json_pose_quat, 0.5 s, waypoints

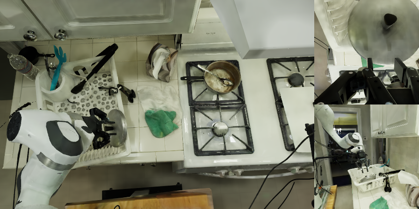R 402 55 189, 9 -48 -87, 99 9 5, 40. Camera 254 -98 975, 28 -2 -96, -8 -100 0
{"arm": {"position": [0.402, 0.055, 0.189], "rotation": [0.203, 0.656, 0.711, -0.150], "gripper": 0.040}}

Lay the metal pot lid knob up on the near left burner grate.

{"arm": {"position": [0.411, 0.117, 0.168], "rotation": [0.213, 0.628, 0.725, -0.187], "gripper": 0.046}}
